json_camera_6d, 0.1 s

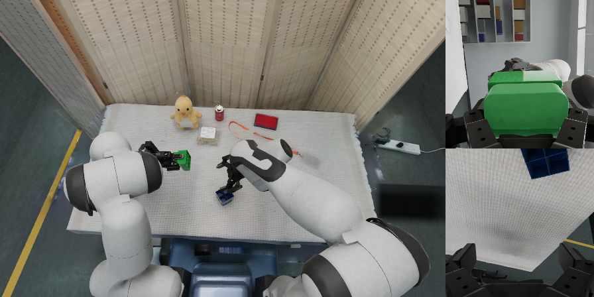R -9 120 1013, -66 37 66, 16 92 -36, 85. L -162 49 1005, 99 -6 -15, -17 -49 -86, 60. Camera 1147, 1 -49 -87
{"right": {"position": [-0.009, 0.120, 1.013], "rotation": [0.735, 0.127, 0.666, 0.163, 0.920, -0.356], "gripper": 0.085}, "left": {"position": [-0.162, 0.049, 1.005], "rotation": [0.020, -0.870, 0.492, -0.166, -0.488, -0.857], "gripper": 0.060}}

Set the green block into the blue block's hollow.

{"right": {"position": [-0.032, 0.075, 1.001], "rotation": [0.569, 0.255, 0.782, 0.085, 0.927, -0.364], "gripper": 0.085}, "left": {"position": [-0.162, 0.049, 1.005], "rotation": [0.020, -0.870, 0.492, -0.166, -0.488, -0.857], "gripper": 0.020}}
